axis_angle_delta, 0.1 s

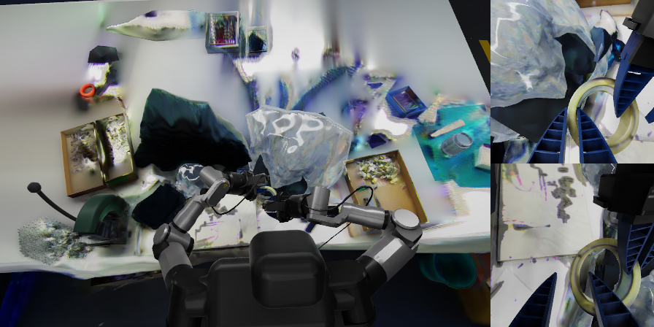R 311 -51 133, 20 55 -81, 98 -7 19, 42. L 395 -31 141, 7 -70 -71, -100 -10 0, 12. Camera 57 50 1328, 36 -1 -93, -5 -100 -1

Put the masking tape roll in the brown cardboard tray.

right position: 0.1 0.7 -0.9; rotation: 0.75 0.02 -0.67 0.6; gripper: 0.0
left position: 0.0 0.0 0.0; rotation: -0.04 -0.82 -0.57 0.1; gripper: 0.0
